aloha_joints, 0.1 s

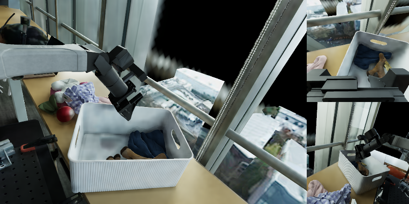R joints 8 134 134 -50 11 11, 569 56 174, 66 -9 -75, -13 -99 1, 72. Camera 272 -377 537, 62 62 -48, 77 -59 23
[0.140, 2.331, 2.345, -0.873, 0.190, 0.192, 0.98]

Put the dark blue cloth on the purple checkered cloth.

[0.062, 2.295, 2.302, -0.772, 0.280, 0.296, 1.00]
